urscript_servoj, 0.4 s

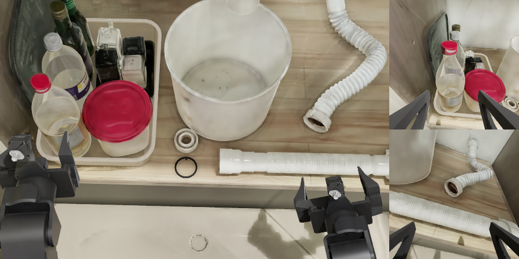R joints 5 11 5 -106 5 3 31, 439 -221 308, 93 3 -36, 14 -95 28, 99. L joints 4 -16 -1 125 9 14 -56, 434 269 464, 95 8 -30, 9 -100 0, 63. Camera 107 22 1234, 42 1 -91, 3 -100 0
servoj([0.0819, 0.1979, 0.0864, -1.8482, 0.0849, 0.0570, 0.5479]) # right
rq_move(2) # right
servoj([0.0756, -0.2709, -0.0236, 2.1854, 0.1536, 0.2429, -0.9848]) # left
rq_move(95) # left

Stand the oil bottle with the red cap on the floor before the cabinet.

servoj([0.1807, -0.2341, -0.0469, 2.1086, 0.0711, 0.2788, -1.0197]) # left
rq_move(97) # left
